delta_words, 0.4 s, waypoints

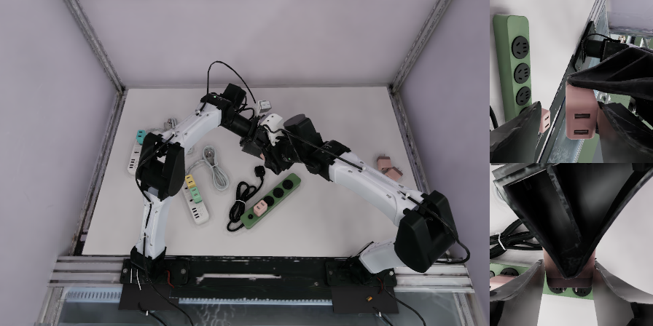R 64 774 457, -57 66 49, 66 0 75, 41. L 49 780 479, 85 44 -29, 36 -88 -30, 49. Camera 945, -2 87 49, 100 3 0

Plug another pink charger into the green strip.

R up 1 away 1 tipaway 0 close 41 L right 2 up 8 near 5 tipaway 2 tipleft 1 close 1
